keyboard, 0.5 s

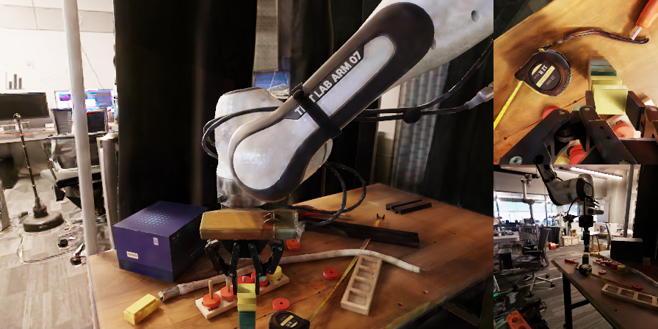R -10 357 506, 0 100 0, -100 0 3, 31. Camera 461, -1 25 97, 100 3 0

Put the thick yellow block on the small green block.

> f4 x31
